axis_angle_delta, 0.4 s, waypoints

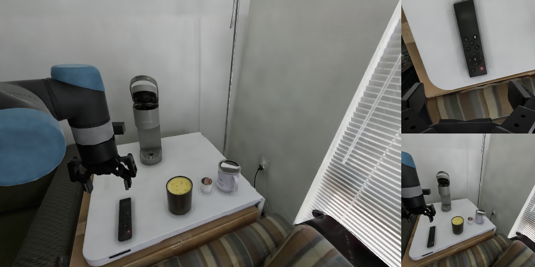R 495 35 174, 0 1 -100, 68 -74 -1, 85. Camera 337 -334 521, 76 46 -46, 54 -84 4

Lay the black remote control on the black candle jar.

position: 1.9 0.6 -3.1; rotation: -0.01 -0.02 1.00 10.8
